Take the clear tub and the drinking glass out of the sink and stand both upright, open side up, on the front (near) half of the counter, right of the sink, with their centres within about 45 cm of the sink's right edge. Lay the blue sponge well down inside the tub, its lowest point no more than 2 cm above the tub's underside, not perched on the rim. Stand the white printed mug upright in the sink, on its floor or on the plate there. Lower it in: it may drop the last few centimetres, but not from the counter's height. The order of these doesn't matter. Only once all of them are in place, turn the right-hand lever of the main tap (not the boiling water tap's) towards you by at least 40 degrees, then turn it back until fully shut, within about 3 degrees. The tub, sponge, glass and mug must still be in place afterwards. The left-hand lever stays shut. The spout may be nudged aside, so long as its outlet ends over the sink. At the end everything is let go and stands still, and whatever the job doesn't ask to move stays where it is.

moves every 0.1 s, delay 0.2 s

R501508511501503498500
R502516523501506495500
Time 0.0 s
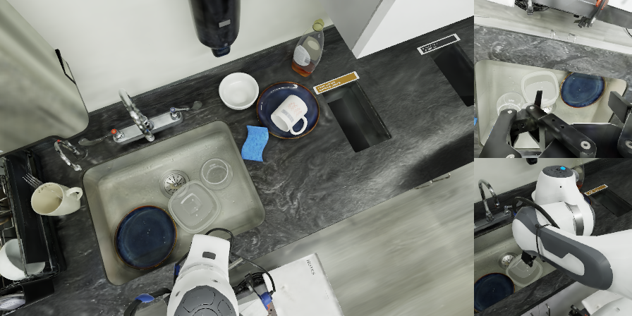C574 R480672230485599504417489445088e528584117

R503524534502509493500
R505530541501511490500
R507532544501512489500
R506523536500509491500
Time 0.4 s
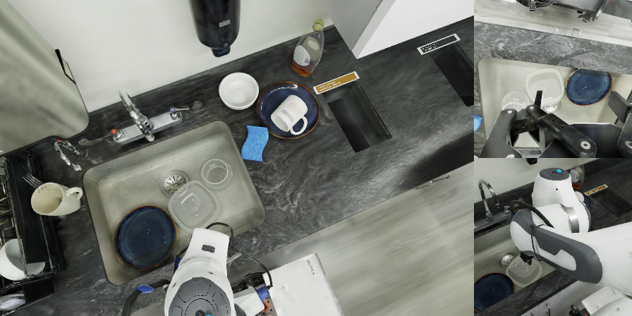C574 R480674234486599506415491448088e527582120

R505522538501509491494
R505522541501510491494
R506524545502511490495
R505520537501509492500
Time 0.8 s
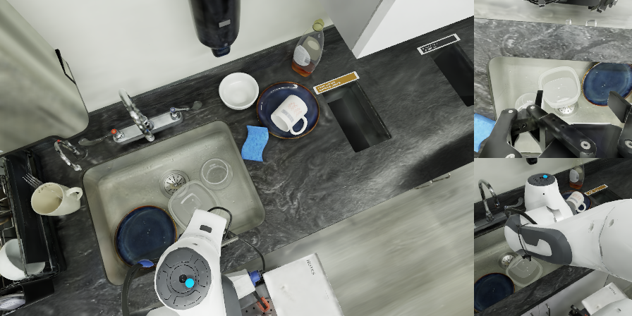C574 R481684245496600508410500457084e518575134

R504523538501509492489
R504524541502510492489
R504526545502511491491
R503522538502509492500
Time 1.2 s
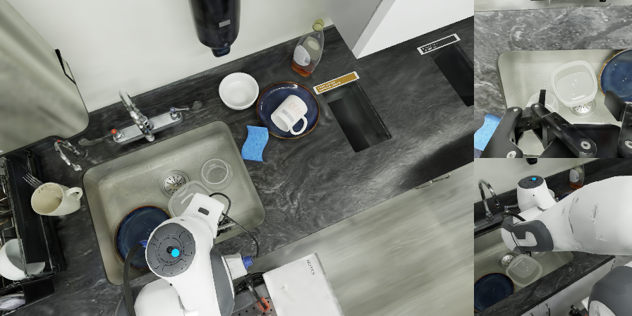C574 R482690255504599509406507466075e511572147

R503523539501509492490
R503525542502510492490
R503527546502511491491
R502523538502509493500
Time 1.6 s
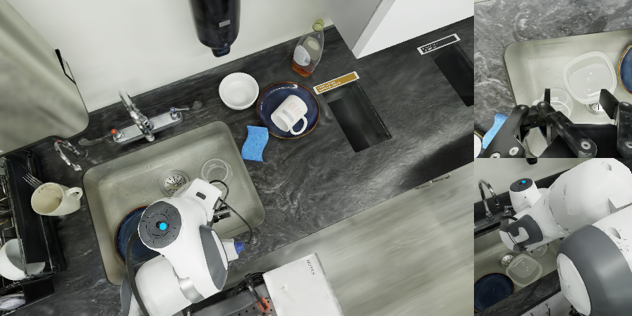C574 R483697264513599510405515475064e506571161

R501525539502509493489
R502525541502510493489
R503527545503511492490
R503523538502509493500
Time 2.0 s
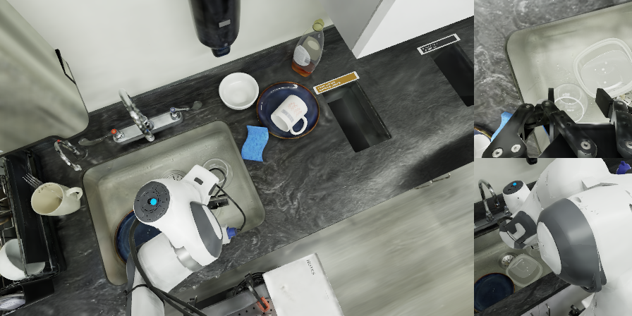C574 R484703273521597510404522483060e503573173

R503525539501510493500
R505525540501511492500
R507526544501512490500
R507521536501509491500
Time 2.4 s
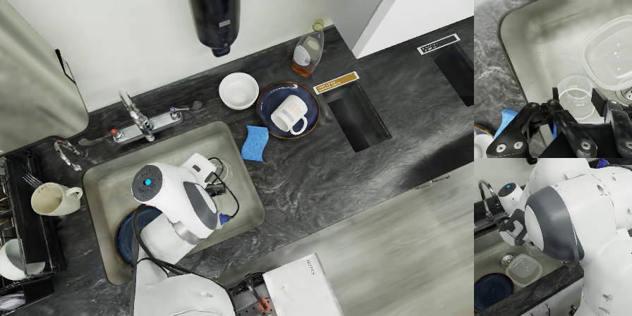C574 R484710283527596511404528492050e500578186

R507525535501509491496
R507525533501509491500
R508524532501508491500
R507522530501507491500
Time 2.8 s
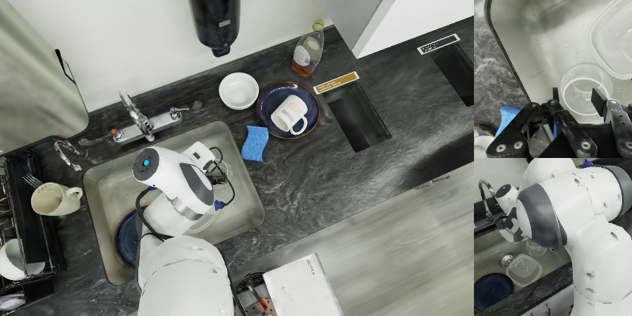C574 R485717293533594509406534501049e496584198

R506516523500506492500
R507514516500504494500
R508512511500503495500
R510510508500502496500
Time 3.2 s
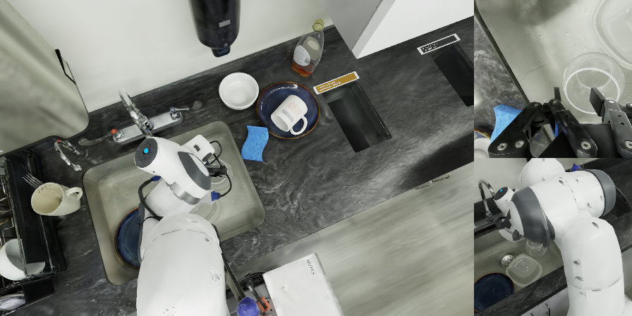C574 R486725301539592507408539508045e493592207

R510509506500502496500
R509508505501501496500
R508508505501501497500
R507508505501501497500
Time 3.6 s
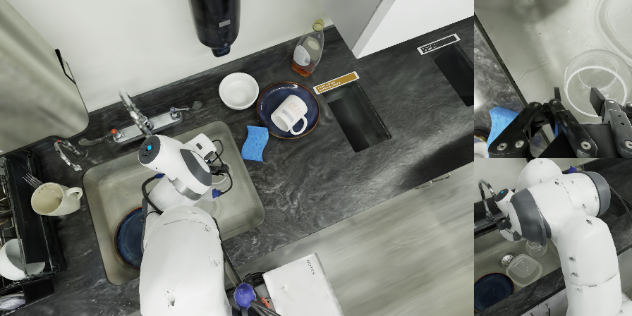C574 R488729302541591506409540510045e492595210

R506508506
R504506506
R503503505
R502502505
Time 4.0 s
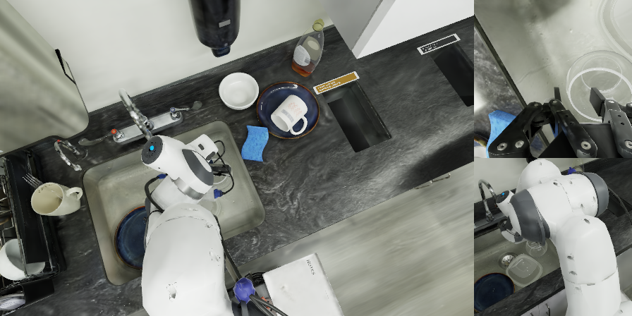C574 R489731302542591506409541510045e492596212

R502500505
R502500505
R502500505
R501501504
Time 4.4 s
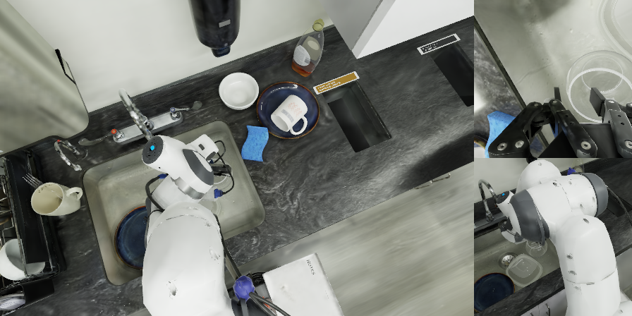C574 R490731302542590505410542510045e492596212

R500501503
R500501502
hold
hold
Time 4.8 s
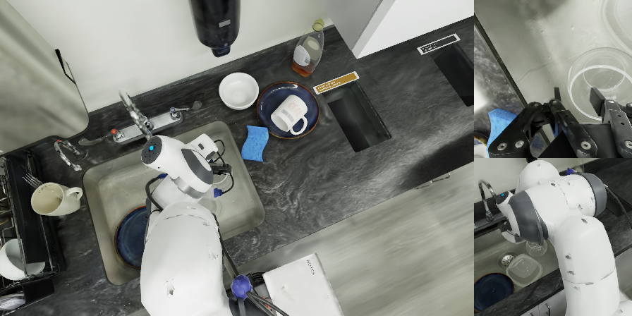C574 R490731303543590506410543511045e491597212

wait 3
R504509500
R509517502
R513525503
R515529504
R512525504
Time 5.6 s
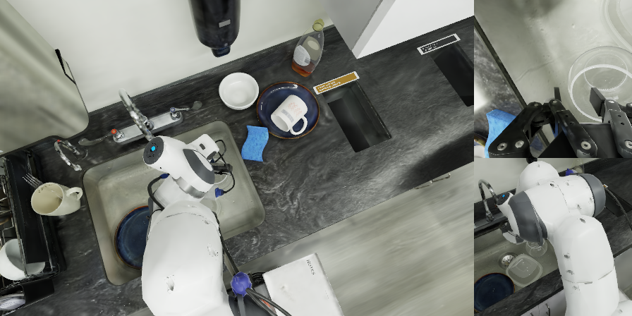C574 R491733304544590507410543511045e491598213

R509520504
R506514503
R506512503
R504507502500500501460
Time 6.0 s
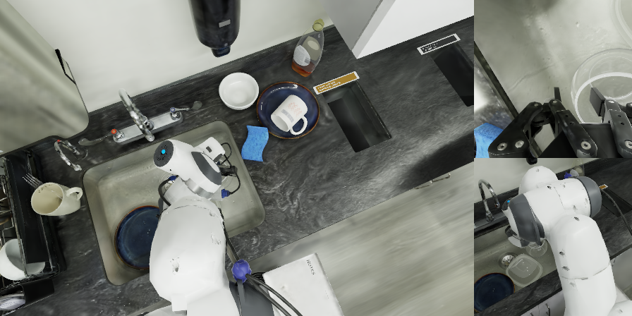C574 R495741305544590507410543511045e491602217

R503504502500500501460
R502502501500500501460
R501501501500500501466
R501501501500500501476
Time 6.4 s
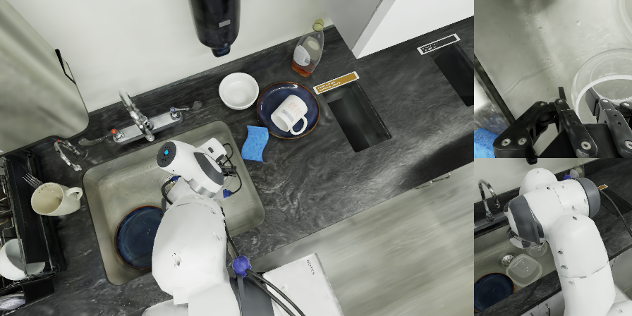C574 R496743305544590507410543511029e490603218

R502501501500500501485
R501501500500500501494
R500500500500500500495
R499500499499500500495
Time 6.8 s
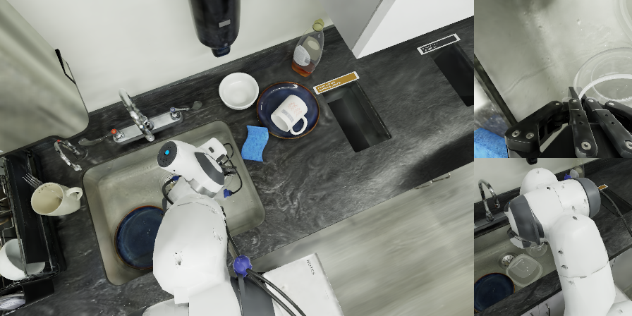C574 R496743305544590507410543511005e491603218

R498500499499500500495
hold
hold
hold
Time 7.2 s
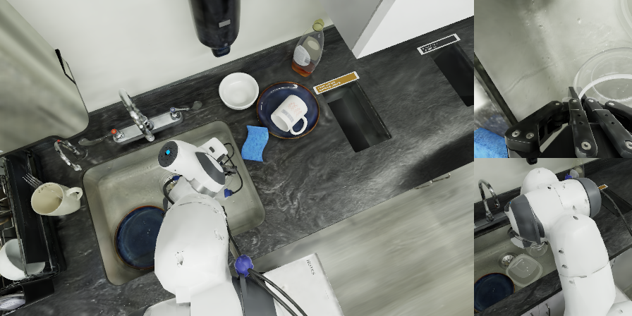C574 R496743306543590507410542511005e491603218

hold
R501488498
R501475498
R501463499
R501452498
R501459496
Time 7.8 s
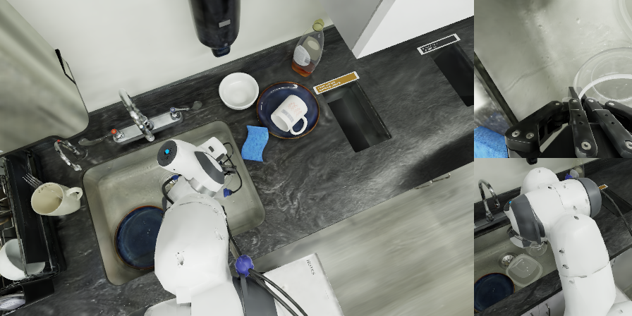C574 R496742306544590507410543511005e491603218

R501471493
R501483490
R501492488
R501494488
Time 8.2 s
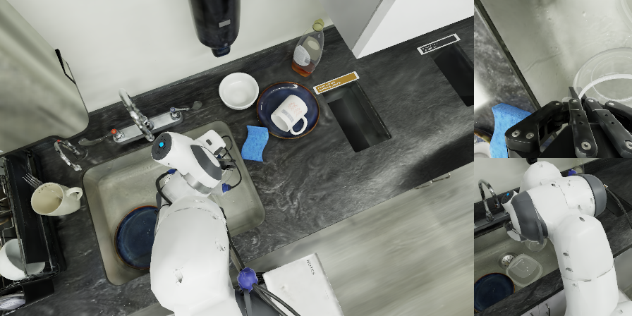C574 R496733308545589508411544511005e492599215

R501493489
R501492491
R501492494
R501494496
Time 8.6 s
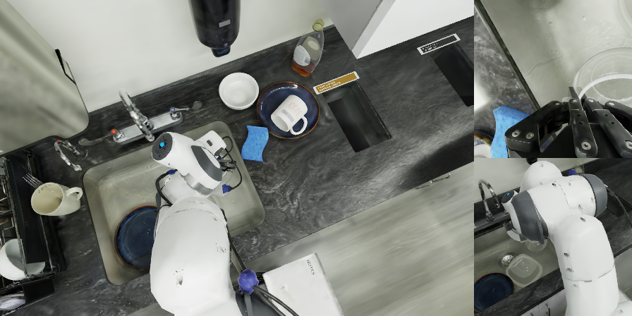C574 R496732307544590507410543511005e492598214

R500498498
hold
R500502501
R500502502
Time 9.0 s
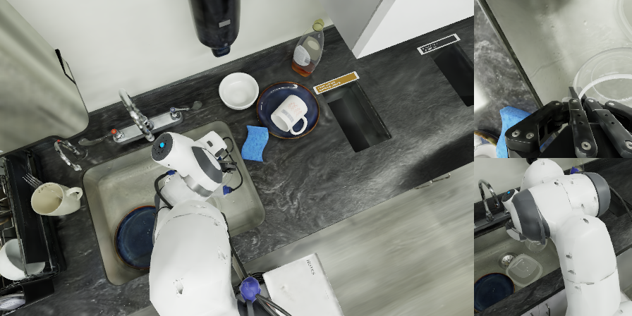C574 R496730305543590506410543510005e493596212

R500502502
R500502502
R500502502
R500502502
R500502502
R500502502
R503489500
R506477497
R512456492
R517438486
R520425480
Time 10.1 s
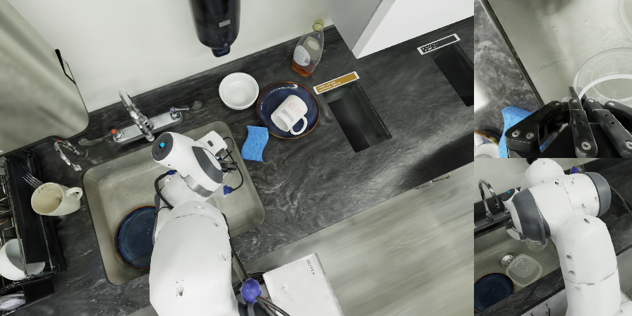C574 R496730305543590506410543511005e493596212

R522420476
R525421472
R527424471
R536434470
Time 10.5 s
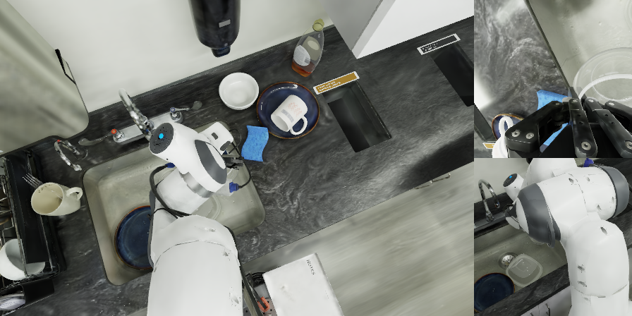C574 R502709303544590507411543511005e497586201

R544441470500500502495
R549459472
R550472474
R547483477
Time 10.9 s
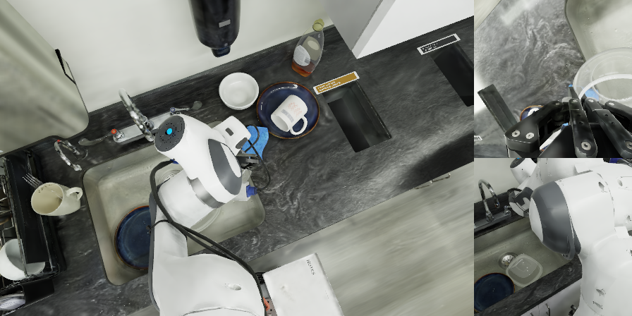C574 R513689297544590506410543511005e502578187

R530491484
R530496488
R533500491502498501495
R540502491503498500495
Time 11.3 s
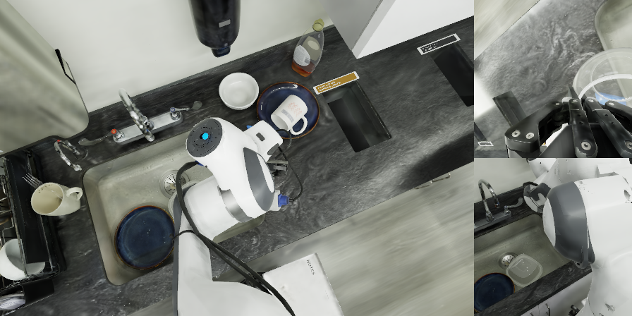C574 R527684291543590504410542512005e507575180

R533501494503498500495
R534503494503497500495
R536505495503497499495
R542507495503497499495
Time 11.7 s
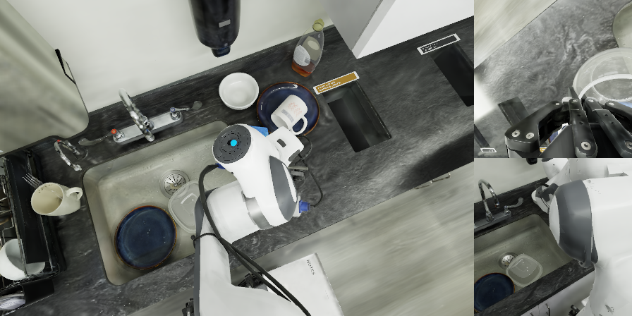C574 R537686288542591503410541512005e509574178

R533505496503497499495
R534506497503497499495
R536508498503497499495
R541511497503497499495
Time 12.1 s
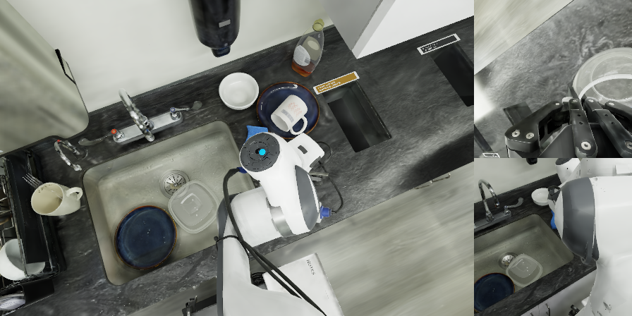C574 R548688286541591504410541512005e511574178

R533509499503498499495
R535510499502498498496
R537511500502497498495
R543512500502497498495
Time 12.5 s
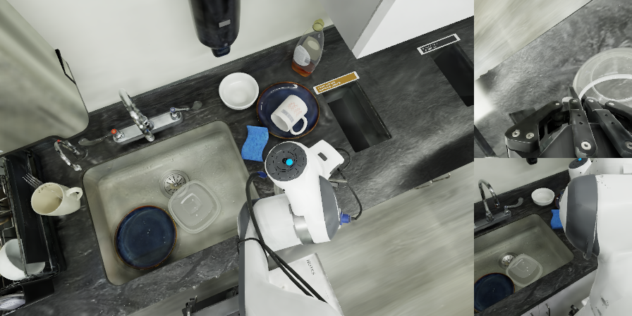C574 R558691283541591504409540512005e513575178

R535510501502497499495
R537509501502497499495
R539508501502497499495
R544509501502498499495
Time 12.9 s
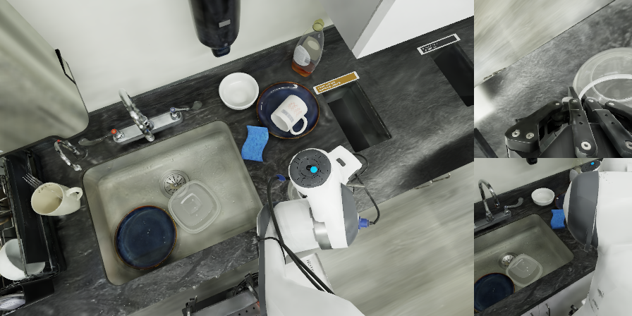C574 R569695281541591504409540512005e515575181

R535506502502498499495
R535505504
R533504507502498499495
R534503508
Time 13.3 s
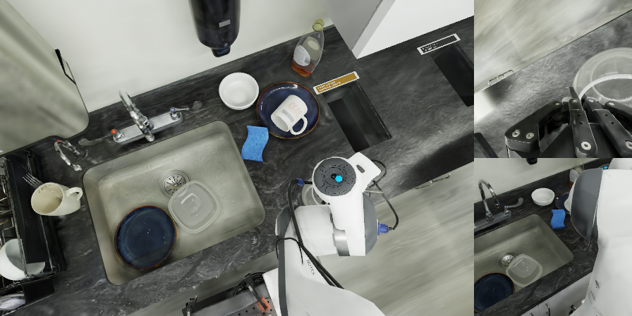C574 R580698279541591504409540512005e517576183

R532503509
R525502509
R516506510
R509509511
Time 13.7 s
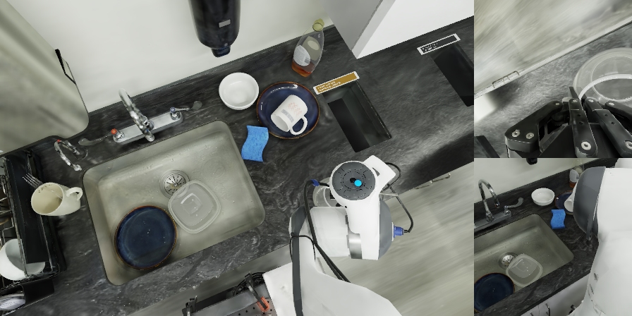C574 R588699278541591505409540511005e519578185

R506511511
R505510510
R506509510
R506508509
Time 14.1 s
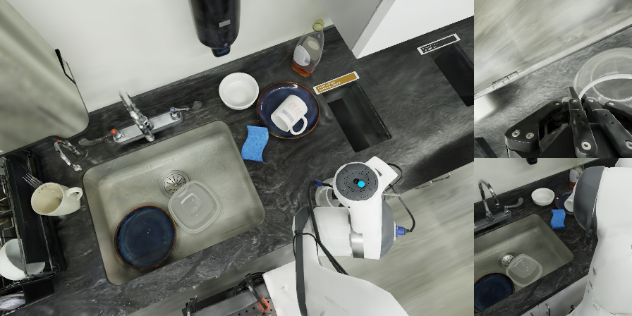C574 R590702278541591505409540511005e520579188

R506508509
R506507509
R506504509503500499495
R506501509503500499495
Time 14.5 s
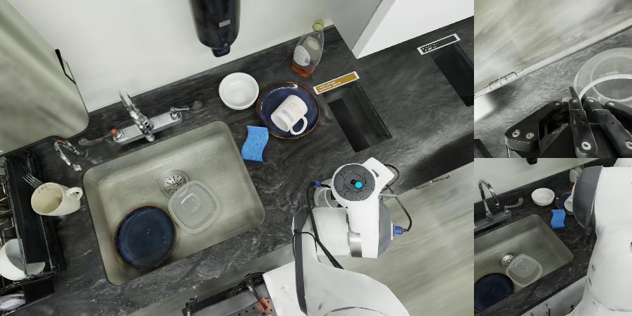C574 R590705278541591505409540510005e520580190

R506499509503500499495
R505498509503500499495
R505498509503500499495
R505499507
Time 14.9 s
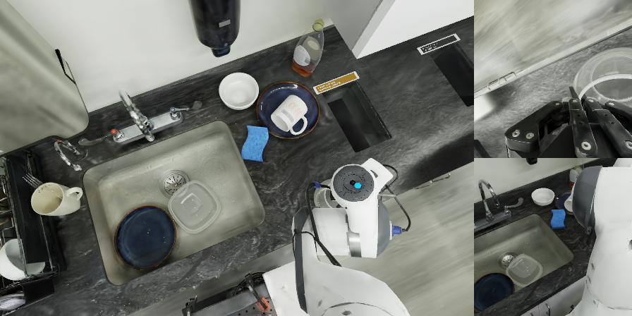C574 R590706278541591505409540510005e520580191

R503500505
R502501503
hold
hold
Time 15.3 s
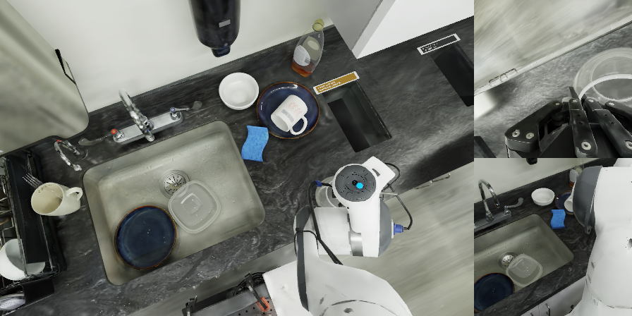C574 R591706280541591507409540510005e520580191

hold
hold
hold
R499499499500500500530
R499498499500500500530
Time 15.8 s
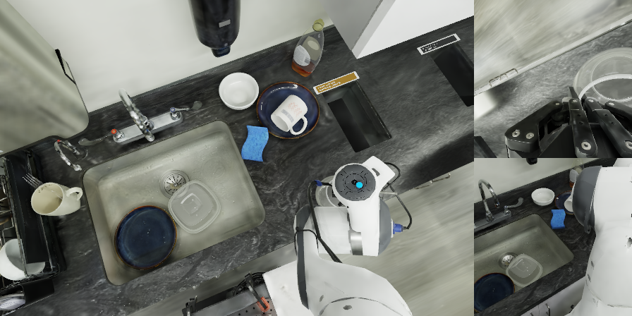C574 R592706281541591507409540511005e520581192

R499498499500500500529
R498498498500500500520
R493486497499500500511
R487474496
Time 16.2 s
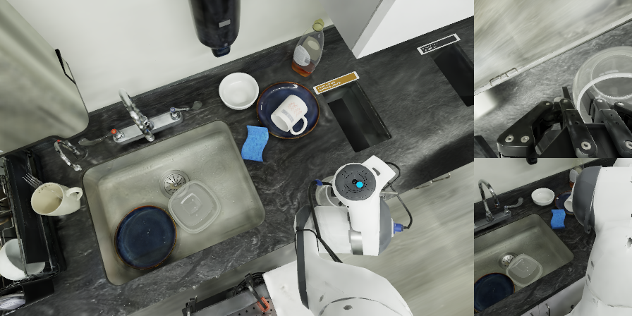C574 R592706281541591507409541511028e520581191

R472460494499499500500
R458450491498498501500
R447461489497496502500
R442477486496494503500
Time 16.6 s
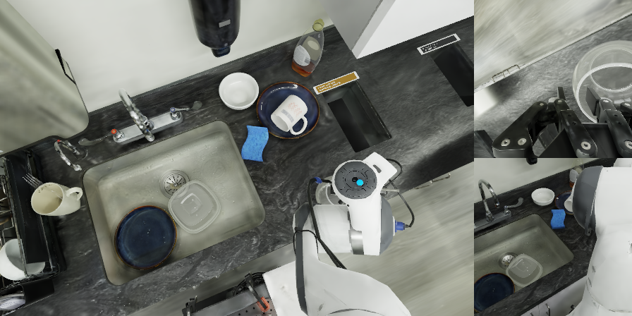C574 R589699282542590509409541511035e519579188

R442493483495493503500
R458501483496495502500
R459506484496496502500
R458508485496496502500
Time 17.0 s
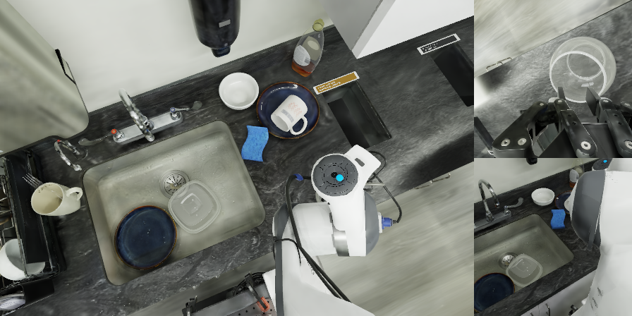C574 R574691283540591510408539505035e516575179

R452509486496496502500
R461506486496497501500
R460506486496497501500
R459507486496497501500
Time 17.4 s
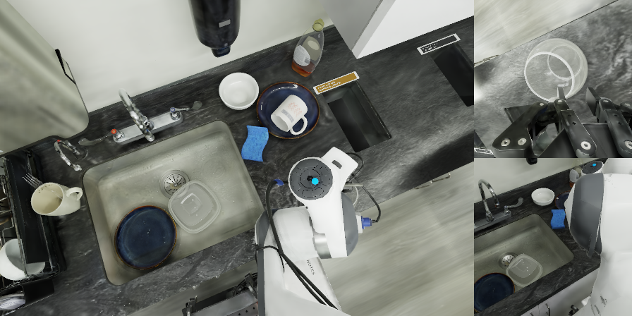C574 R563694282538592511407538500035e514574177

R454509485496496501500
R463507486497497501500
R462507485497497501500
R461507485497498500500
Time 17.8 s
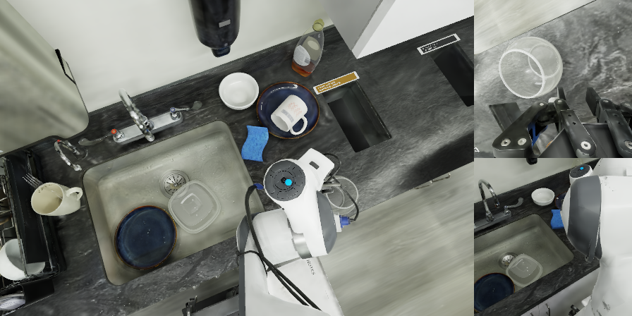C574 R551696282536593511407537496035e513574176

R455509485497497500500
R465507486497498500500
R464508486496498500500
R463508486496498500500
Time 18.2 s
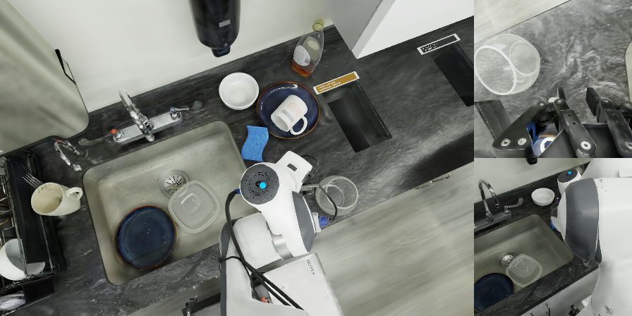C574 R541699282535593511407536493035e511574176

R457511486496497500500
R466509487497498500500
R465511487497498501500
R464512487496498501500
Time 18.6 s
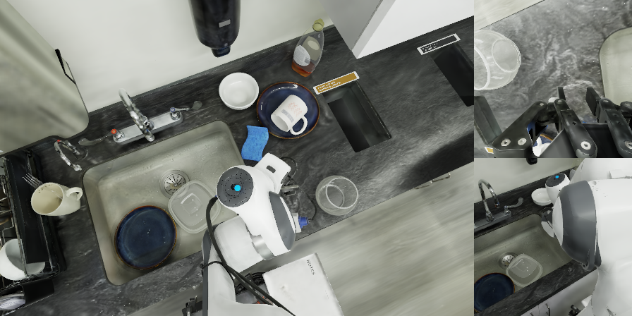C574 R528702281534593512407535489035e509574176

R458514488496498501500
R466513489496499501500
R464514489496499501500
R462515489496498501500
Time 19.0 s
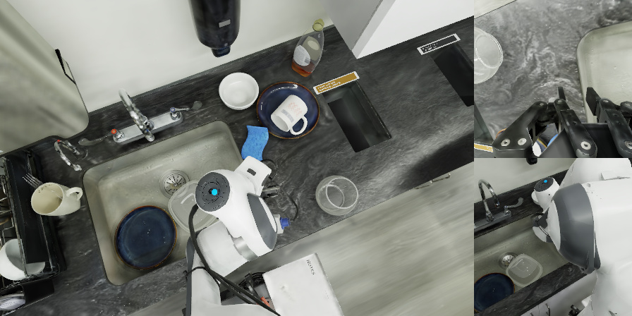C574 R518704280533594513407534485035e507574177

R456516489496498501500
R465513490496499501500
R464514491496499501500
R462514493496499501500
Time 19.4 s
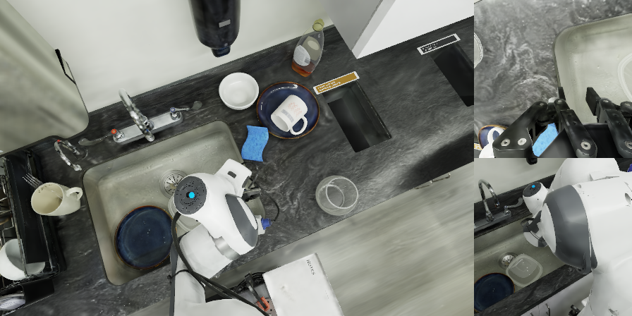C574 R507707279532594513408533482035e505575179

R456515494496498501500
R465512495496499500500
R464513495496499500500
R462513495496499500500
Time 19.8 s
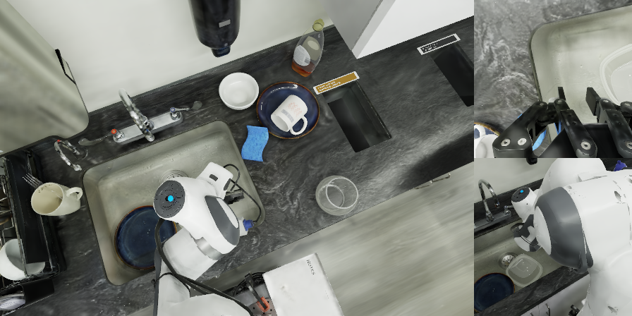C574 R495711277530595513408532479035e502575181

R457514495496498501500
R466511495496499500500
R465512495496499500493
R463512495496499500493
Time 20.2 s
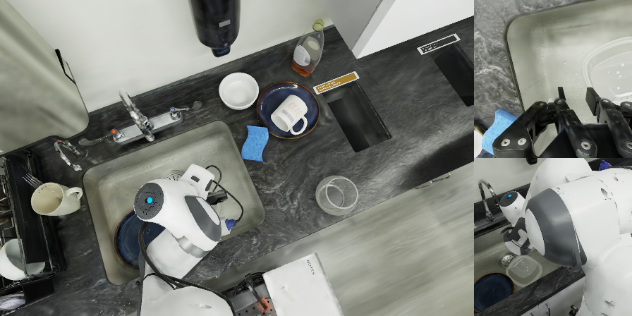C574 R484714277528595513408531476035e499577184

R457513494496498500494
R466511494496499499500
R464511494495499499491
R462511494495499499491
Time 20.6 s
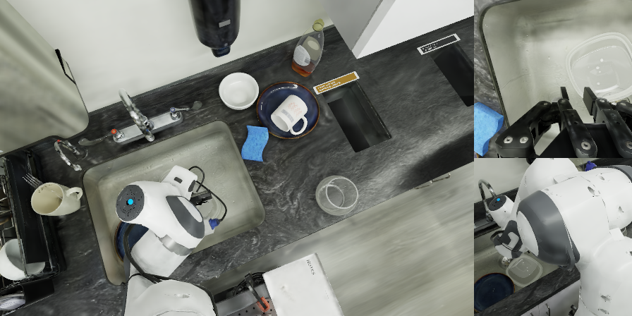C574 R473716277527595514409530472028e496578187

R457511494495498500491
R466510494496499499500
R465510494496498499489
R463510494495498499489
